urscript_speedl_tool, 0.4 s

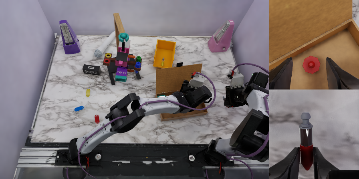R 475 868 429, -9 87 49, 98 0 19, 13. L 286 871 493, 27 48 83, 95 2 -32, 36. Camera 936, 1 87 50, 100 -1 0

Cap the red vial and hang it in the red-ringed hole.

speedl(in_tool([-0.001, -0.001, 0.000, 0.00, 0.00, 0.00]), a=5) # right
rq_move(255) # right
speedl(in_tool([-0.001, 0.000, -0.001, 0.00, -0.01, -0.01]), a=5) # left
rq_move(146) # left
